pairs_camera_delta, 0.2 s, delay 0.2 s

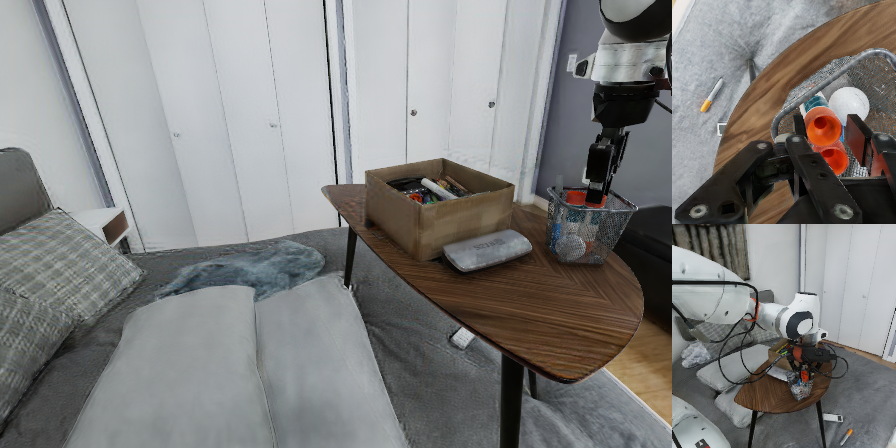R 426 -51 574, 6 91 42, -72 33 -61, 36. Camera 335, -6 -90 -42

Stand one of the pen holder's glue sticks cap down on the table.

position x=-3 y=+12 z=+2 rotation rx=+0.1 ry=-0.2 rz=+0.0 grip=+1
